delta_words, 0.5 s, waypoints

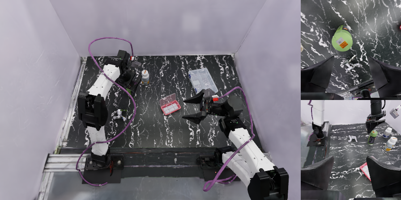R 154 704 358, -99 0 16, 16 -1 99, 79. L -137 816 554, 23 94 26, 85 -7 -52, 81. Camera 952, -1 87 50, 100 2 0

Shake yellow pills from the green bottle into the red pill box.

R down 3 tipnear 1 open 1 L left 8 up 9 away 21 tipaway 5 ccw 1 tipleft 1 close 1
